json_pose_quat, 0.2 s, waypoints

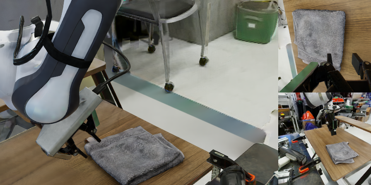R 563 61 90, -6 -57 -82, 9 81 -58, 40. Camera -50 534 630, 62 -63 -47, -72 -70 0
{"arm": {"position": [0.563, 0.061, 0.090], "rotation": [0.017, -0.053, -0.952, 0.301], "gripper": 0.040}}

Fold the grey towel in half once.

{"arm": {"position": [0.572, 0.054, 0.062], "rotation": [0.016, -0.052, -0.952, 0.300], "gripper": 0.039}}
